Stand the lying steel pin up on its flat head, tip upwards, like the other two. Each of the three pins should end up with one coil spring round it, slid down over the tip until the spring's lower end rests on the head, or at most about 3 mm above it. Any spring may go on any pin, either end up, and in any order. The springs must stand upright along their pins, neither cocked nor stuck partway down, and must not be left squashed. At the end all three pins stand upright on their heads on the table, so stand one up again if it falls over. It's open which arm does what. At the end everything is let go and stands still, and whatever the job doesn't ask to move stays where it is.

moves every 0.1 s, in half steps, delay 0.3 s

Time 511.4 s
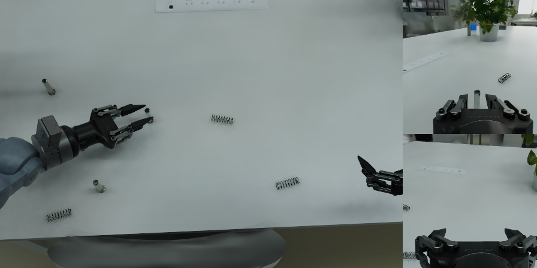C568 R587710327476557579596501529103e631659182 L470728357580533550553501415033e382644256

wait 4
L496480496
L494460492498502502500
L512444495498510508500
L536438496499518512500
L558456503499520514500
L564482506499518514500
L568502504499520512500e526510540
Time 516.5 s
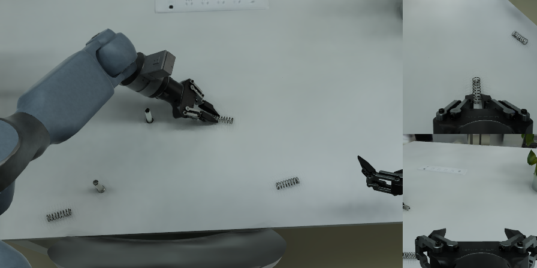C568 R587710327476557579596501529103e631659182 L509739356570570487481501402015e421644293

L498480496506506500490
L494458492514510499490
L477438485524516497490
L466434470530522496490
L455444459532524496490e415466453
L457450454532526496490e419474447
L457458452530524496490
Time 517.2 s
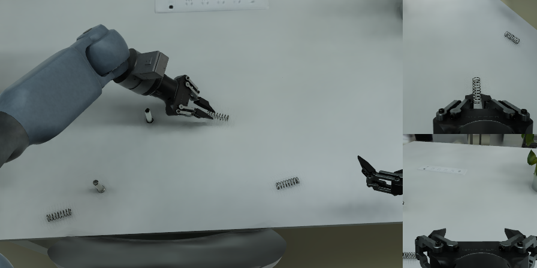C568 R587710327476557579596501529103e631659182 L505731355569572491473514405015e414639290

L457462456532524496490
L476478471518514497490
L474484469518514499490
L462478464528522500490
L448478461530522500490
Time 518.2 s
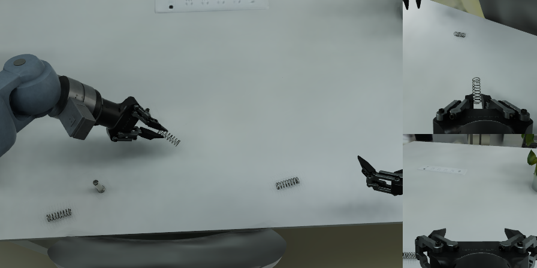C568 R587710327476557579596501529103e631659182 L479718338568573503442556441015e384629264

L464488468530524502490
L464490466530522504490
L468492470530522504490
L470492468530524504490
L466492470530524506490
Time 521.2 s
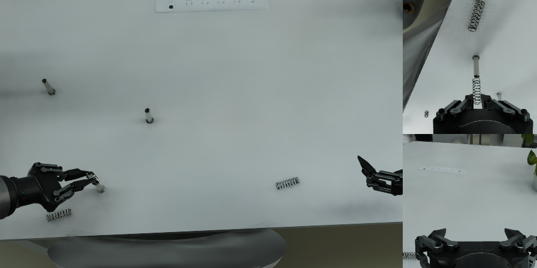C568 R587710327476557579596501529103e631659182 L444717315560570538447500585015e370623211

hold
L498502500
L496504500
L494504502
L496504502
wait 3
L498502502
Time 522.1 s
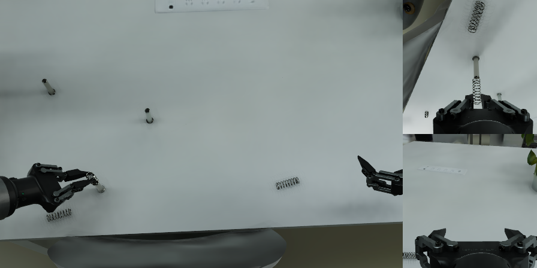C568 R587710327476557579596501529103e631659182 L444717315560570538447500585015e370623211

hold
L498502500
L500502500
hold
L500502500
L500504500
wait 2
L500502500
L500504500
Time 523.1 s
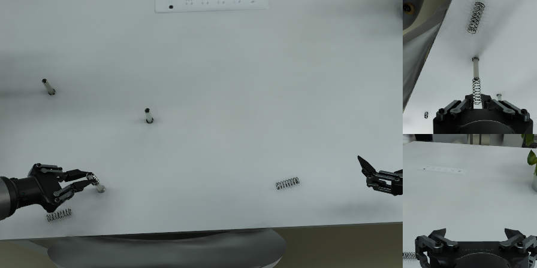C568 R587710327476557579596501529103e631659182 L444718315560570538447500585015e370623211

L500506500
L500508500
L500506500
hold
hold
hold
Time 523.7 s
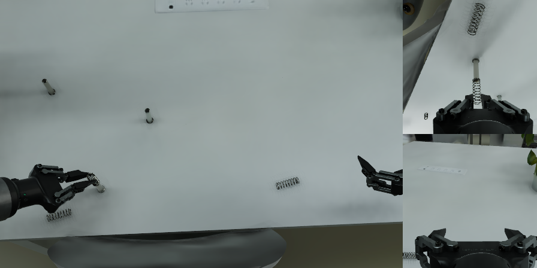C568 R587710327476557579596501529103e631659182 L444719315560570538447500585015e369623212

L500518500
L500534500498500500490
L498526498
L498520500
L500522502
L500526498
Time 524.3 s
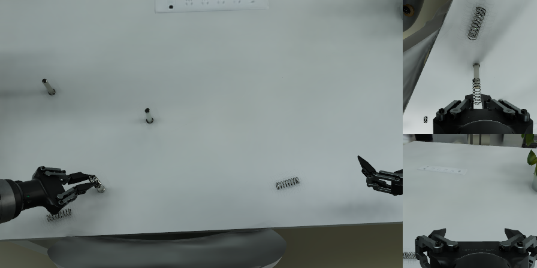C568 R587710327476557579596501529103e631659182 L444723315560571537447500585015e369623215

L498518500
L500514500
L500514500
L500514498
L500514500
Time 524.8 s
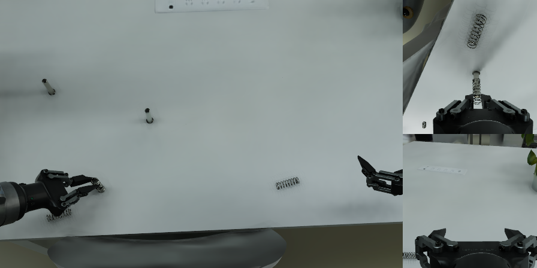C568 R587710327476557579596501529103e631659182 L444728316560571537447500585015e369624218

L500510500
L500506500498500500520
L498504500500500500520
L500502500500500500517
L500502500500500500505
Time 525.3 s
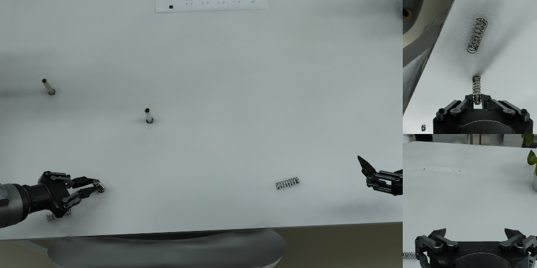C568 R587710327476557579596501529103e631659182 L444731315560571537447500585016e370624220

L500500500
hold
hold
R486508497496492496460 L492484494
R472516494494484492460 L483466491
R459522492491474490460e551440553 L479444489
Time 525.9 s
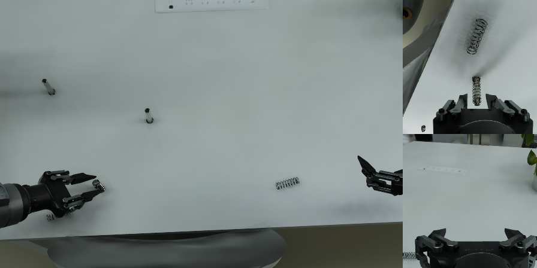C568 R587710327476557579596501529103e632658183 L444732316560571537447500585034e370624219

R455528489489470489460e558426569 L479434487
R471524492491478490472 L485452491
R469526490492478492484 L488458493
R459528490491470490500 L485454489
R457528491491464488500e540418596 L488466497
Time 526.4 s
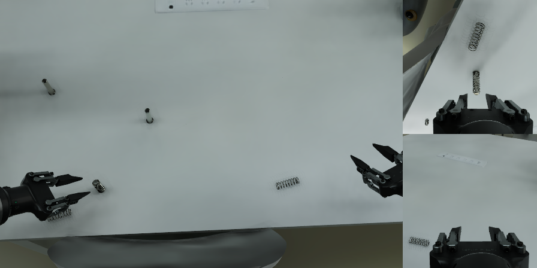C568 R579714326467564570589496546045e640647194 L439722312560571537447501585034e370623210

R463530492491464488500e535402610 L500486502
R469532490491464490500 L504496500
R471530490492464492500 L502498500
R480528495493464490500
R466520504496464496500e482614505
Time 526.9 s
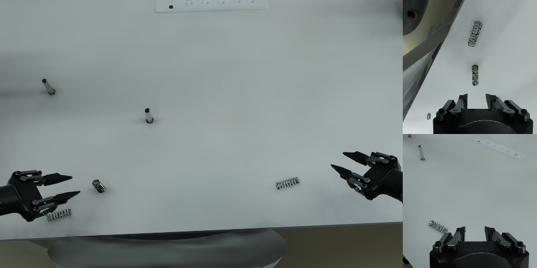C568 R568720323453571553571494570035e648634212 L436716311560571537447500585034e370622203

R474514508498464498500
R480516505496466498500
R482518503496466500500
R482518503498464502500
R494512506498480500500
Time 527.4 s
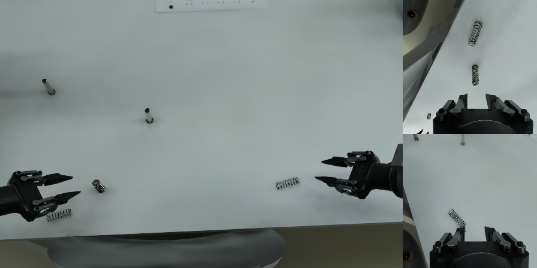C568 R560727320443577530542496591035e645645222 L436715311560571537447500585034e370622203

R494510506498482500500
R492512498498472502500
R494510502498480502500
R498510504498478502500
R494512498498468504500
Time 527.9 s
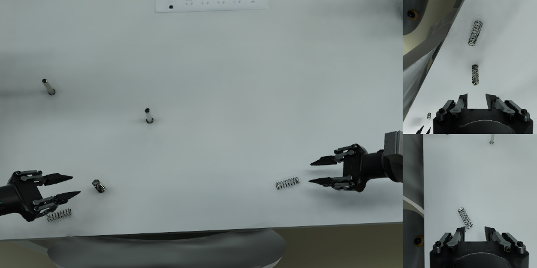C568 R557730319437577512516498599035e641656230 L436715311560571537447500585034e370622203

R496510504498480504500
R500508506498480504500
R498510500498468506500
R496508504498470508500
R502506504498476508500e485492551
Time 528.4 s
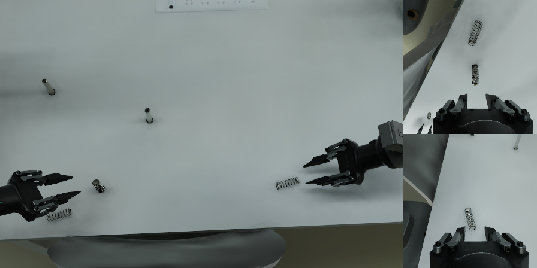C568 R555733319434575496493500600035e636662239 L436715311560571537447500585034e370622203

R504504504498488504500e498482532
R508506504
R504502502
hold
hold
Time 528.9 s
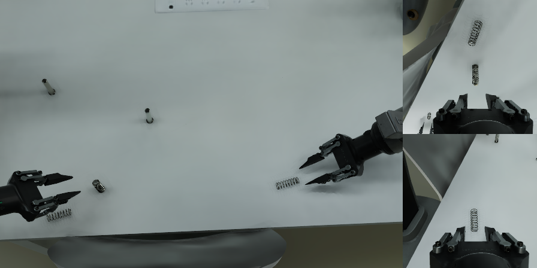C568 R554734319432571481473499596035e632664249 L436715311560571537447500585034e370622203

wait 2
R488510495
R473520490
R469526488
R473528490e499492514
R484522493e503484516
R494516496
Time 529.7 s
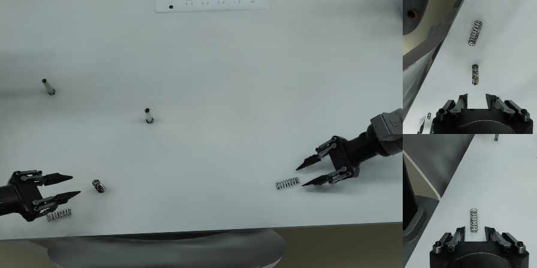C568 R552736318432571481473500596035e632665249 L436715311560571537447500585034e370622203

R498506502500498500466
R498502502500498500466
R500500500500500500477
R500500500500500500486
R500500500500500500486
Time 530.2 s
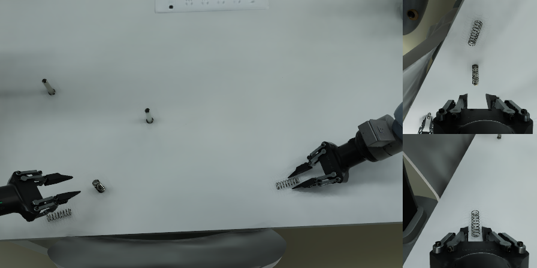C568 R548740317432570480472500596019e631664251 L436715311560571537447500585034e370622203

R500500500500500500486
R496480502506496502490
R490460505514492503490
R471442518525486509490
R453436525531482510490e507476514
R442444528531480510490e499482522
R441456526531480508490
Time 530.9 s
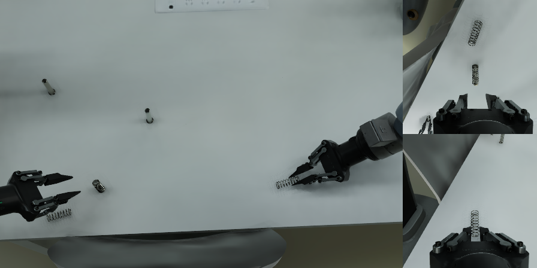C568 R547736318431570482468494595015e632662251 L436715311560571537447500585034e370622203

R457476517518486505490
R455478515518486507490
R447476525528482506490
R459480516518488505490
R457478519520486507490
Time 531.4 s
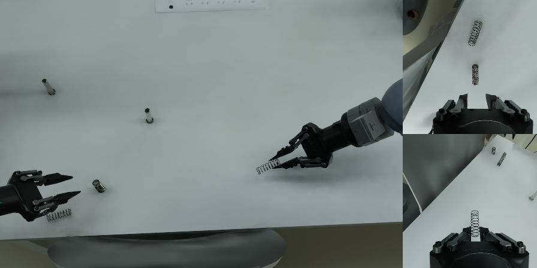C568 R535725324429569488456469584015e631661255 L436715311560571537447500585034e370622203

R448480527528482506490
R434476532530480506490
R438476530532478506490
R440480528532478506490
R442484528530480506490
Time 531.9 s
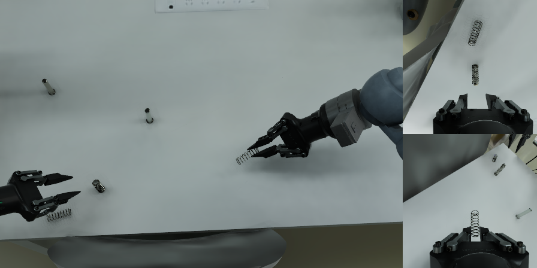C568 R522721330427568492446450568015e626664260 L436715311560571537447500585034e370622203

R444486527530480504490
R447488525530478504490
R447488525530478504490
R449492525530478502490
R451490523530478502490
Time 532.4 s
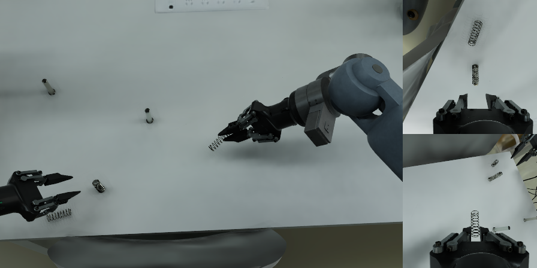C568 R508717337425566497438432538015e618668267 L436715311560571537447500585034e370622203

R451490523530478502490e488464541
R455490525530478502490e507418558
R465496522530478498490
R469500522530478496490
R463500518530476498490e481440547
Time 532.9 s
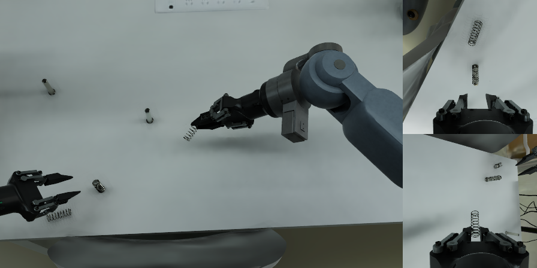C568 R494715343424564501436424504015e611666275 L436715311560571537447500585034e370622203

R463498518530476498490
R467500520530476498490
R467498516528476498490e474470530
R471500516528476496490
R471498518528476498490
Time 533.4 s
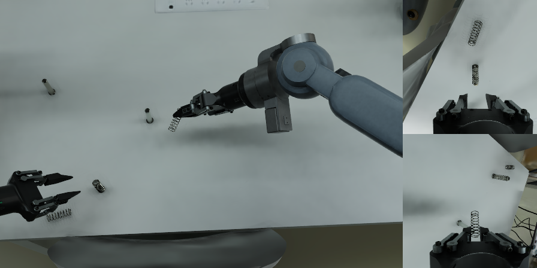C568 R484714348424565503438428469015e608651287 L436715311560571537447500585034e370622203

R471500516528476498490e472462528
R475502516528476496490e472450532
R479500515530476496490
R479500513528476496490
R481504509526474496490e469458524
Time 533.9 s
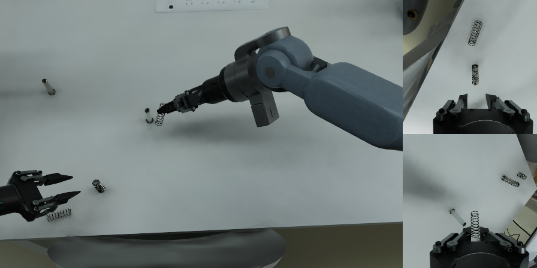C568 R476714351425566502449444435015e601643295 L436715311560571537447500585034e370622203

R481500511526474498490e467452524
R489502515528474494490
R494502508516486497490
R490500505514486499490
R490504507522478497490
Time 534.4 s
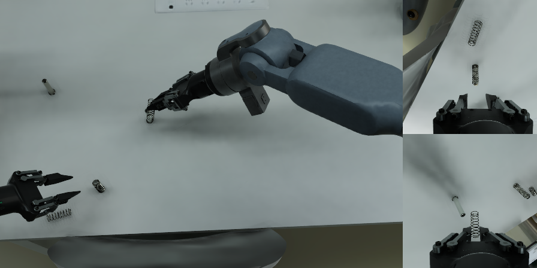C568 R471714354426567502464462415015e594635300 L436715311560571537447500585034e370622203

R490500507516484497490e479480509
R492500504516482499490
R494504506522476497490
R494506504524472497490
R494502504524472497490
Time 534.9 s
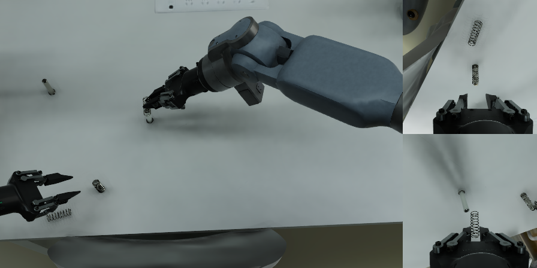C568 R468715355427568501478477405015e589631302 L436715311560571537447500585034e370622203

R500504506520476497490
R498502504518478497490
R500502504510488497490
hold
hold
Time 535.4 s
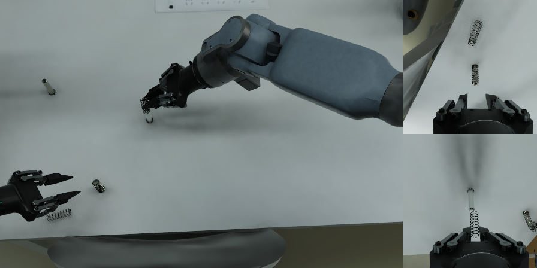C568 R467716355429570497501497400015e584628304 L436715311560571537447500585034e370622203

hold
hold
R500500500
R502502502
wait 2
R500504500
hold
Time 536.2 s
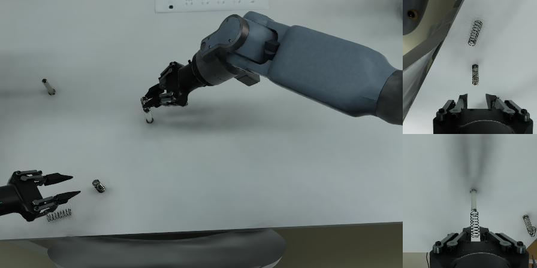C568 R467716356430571497504500400015e583627304 L436715311560571537447500585034e370622203

R500504498
hold
hold
R500502500e506512498
R500504500e506512498
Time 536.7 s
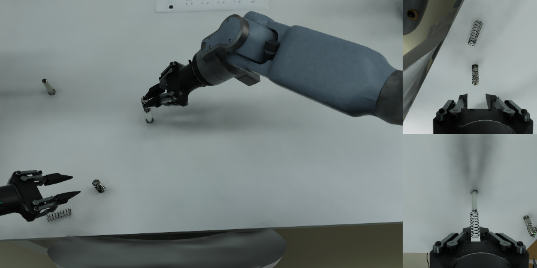C568 R468717356430571497504500400015e583628304 L436715311560571537447500585034e370622203

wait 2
R500498504
R500500504
hold
R500502500
R500504500
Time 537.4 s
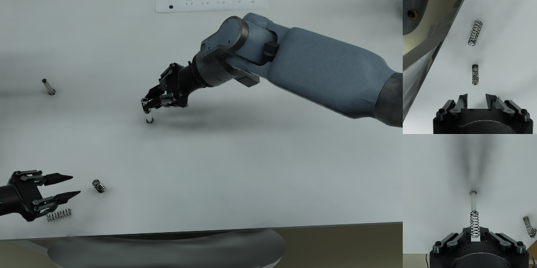C568 R467717356430571496504499400015e583629304 L436715311560571537447500585034e370622203

R500506500
R500508500
R500506500
R500504500
hold
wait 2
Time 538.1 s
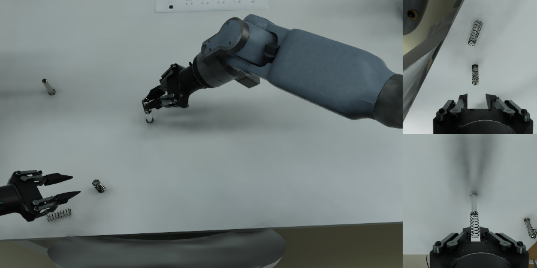C568 R468718356429571496504499400015e583630304 L436715311560571537447500585034e370622203

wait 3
R498518500
R498534500
R500528498500502500490
R502522500
R502522500
R502526500
R500518500
R500514502
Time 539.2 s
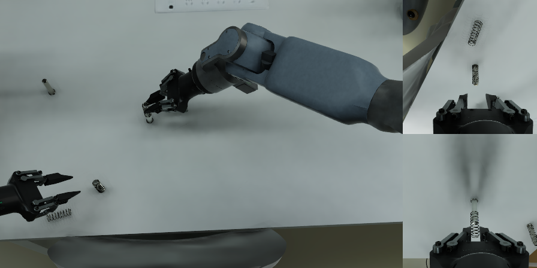C568 R467725356429571497504500400015e582633304 L436715311560571537447500585034e370622203

R500514502
R500516500
R500514500e502520496
R500510500e504518496
R500502500500500502520
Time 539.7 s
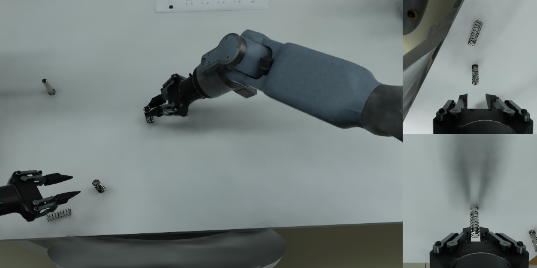C568 R467729356429571497504500400015e581636304 L436715311560571537447500585034e370622203

R502500502500500502520
R502498502500500500517
R500498502500500500505
R500496502
hold
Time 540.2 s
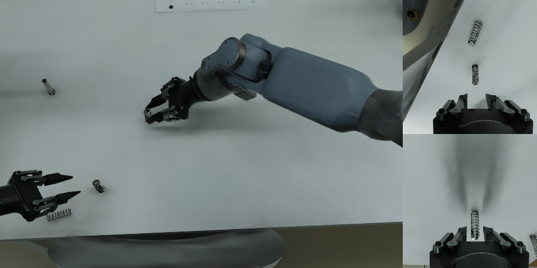C568 R467731355429571497504500400031e581639303 L436715311560571537447500585034e370622203

hold
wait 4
R508484500 L498490500498490498500
R516466499 L496482500498480496500
R526446502 L492478496500474492500
R530438498 L487480491499470490500
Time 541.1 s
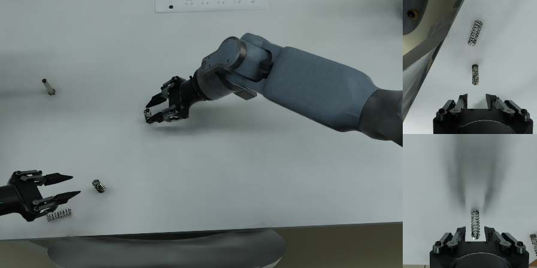C568 R468731356429571497504500400034e582638303 L436715311560571538446501584034e371622202

R522454499 L489490491500478492500
R516462497 L487496487497478490500
R520460493 L477498487497468486500
R514470499 L473504482497464484500
R502488500 L479506481497468482500
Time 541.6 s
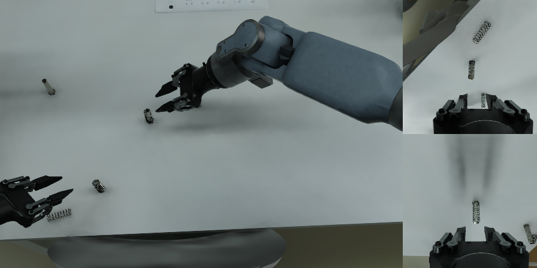C568 R474719356429571498504501400034e589631302 L433711310554567550428506570034e373622191

R496502494 L479510483495468480500e512482473
R498504496 L477512485495468480500e509480479
R498504496 L477514485495470480500
R500504496 L477516485497470478500
L479516487497470476500
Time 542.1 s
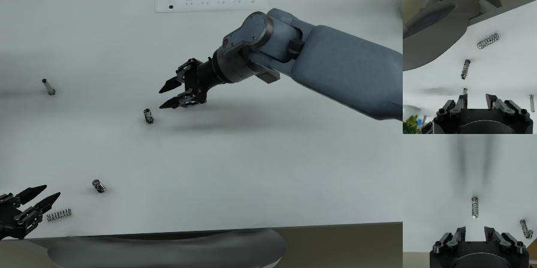C568 R476714356429571498504501400034e592628301 L426711307547560565413520544034e377620181

L479518487495470476500
L477516489492472474500
L477518489492472472500e500492502
L477518491494474474500e496492508
L483524487492476472500
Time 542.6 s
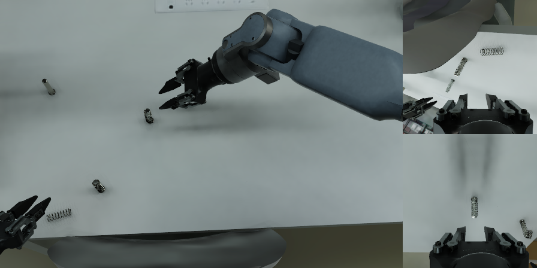C568 R476714356429570497504501400034e592628301 L421715303540553575412544515034e379618177

L483522491490478471500
L484520493490480471500
L486520493490480471500
L486522493488480471500
L488520495488484469500e491496521
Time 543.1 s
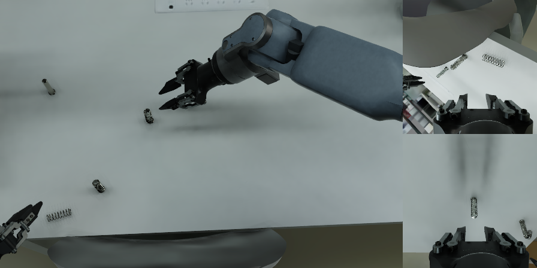C568 R476715356429571497504500400034e592628301 L417718302536549580424565495034e379618177

L490518495488484469500e489494525
L487524491484486469500
L491522490482488469500
L490520497482488471500
L492518498482488469500
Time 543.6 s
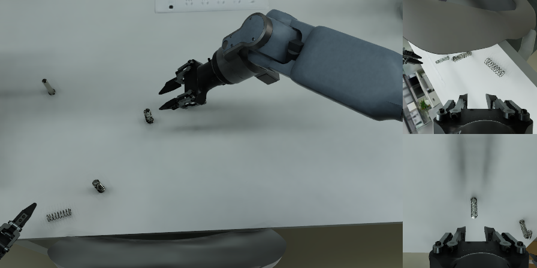C568 R476715356429571497504500400034e592628301 L414722300537546581448582476034e377619181

L492520496480490469500
L492520496478490471500
L494518498478492471500
L496514500478494471500e488494535
L492514500476494473500e488492535
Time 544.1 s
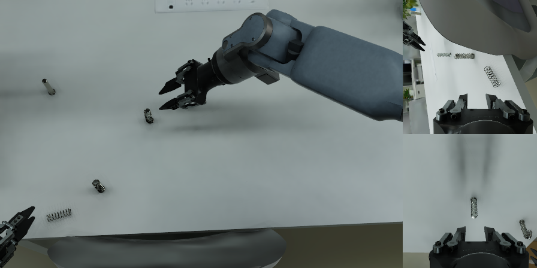C568 R476715356429571497504500400034e592628301 L413727299542548577478588457034e375619185

L494516496474494473500
L494514496472496476500
L496514498472496476500
L496512502472496476500
L496514498471498478500
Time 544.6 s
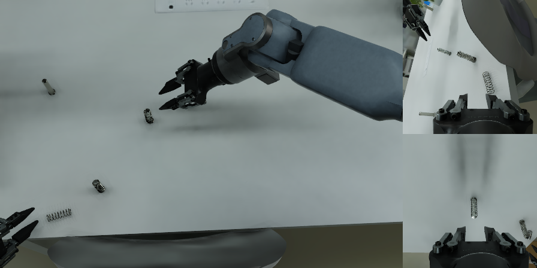C568 R476715356429571497504500400034e592628301 L414730298551552568504578438034e373619192

L494510500471498480500
L494510500469498480500
L496508500469500480500
L494508500469500482500
L492508500467500484500
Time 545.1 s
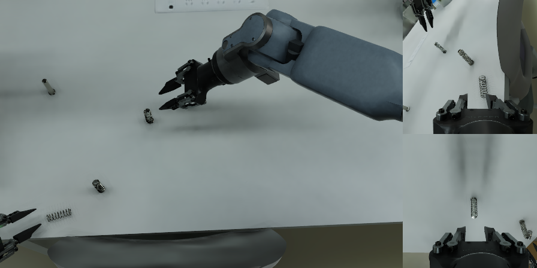C568 R476715356429571497504500400034e592628301 L414732298562556555522555419034e371620199

L494508500467500486500
L494506502467500488500
L494506502465502486500
L492502504469502490500
L490504505474502494500
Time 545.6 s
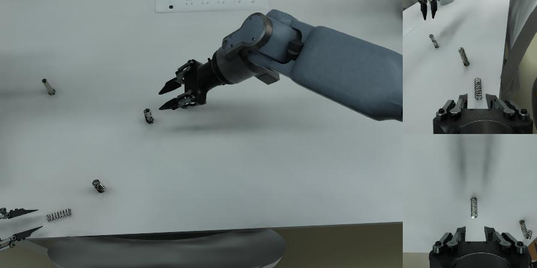C568 R476715356429571497504500400034e592628301 L415734297573559535529520406034e370622211

L492502504486500497500
L494502504
L494500500
hold
hold
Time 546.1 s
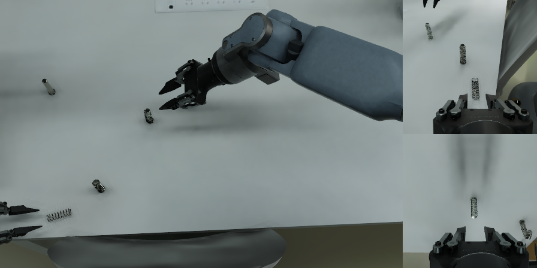C568 R476715356429571497504500400034e592628301 L414734297577560523528501404034e369624219

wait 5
L516510505
L531518510
L536524506
L530526502
L520522499
